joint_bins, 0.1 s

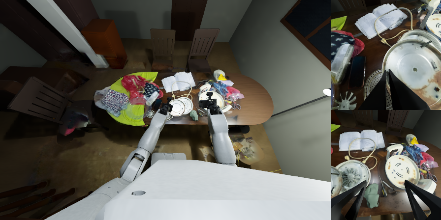R joints 5 -9 -1 97 1 -41 0, 602 -306 258, 78 -11 -62, 0 -98 17, 89. L joints 5 4 -23 -75 6 29 -1, 615 22 147, 71 -25 -66, -35 -94 -2, 6. Torso joints -30. Camera 158 60 971, 44 0 -90, 1 -100 1

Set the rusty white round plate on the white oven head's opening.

128 128 128 128 128 128 128 253 133 126 124 136 126 123 130 0 128
